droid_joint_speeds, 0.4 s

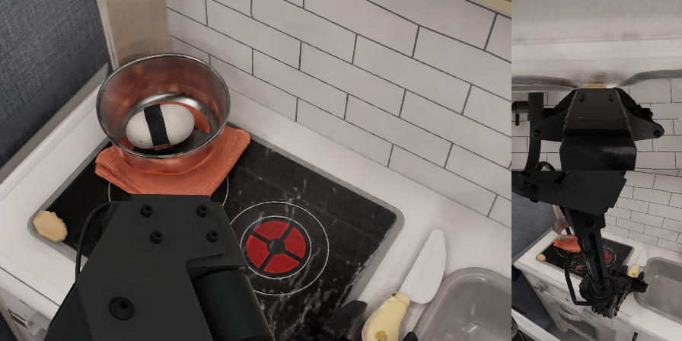R joints -35 31 54 -36 -61 -175, 307 -109 18, 91 0 -41, 1 100 2, 41. Camera 43 -174 616, 47 32 -82, 56 -83 0

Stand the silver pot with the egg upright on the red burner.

[0.25, -0.60, 0.09, 0.32, 0.85, 0.43, 0.24]
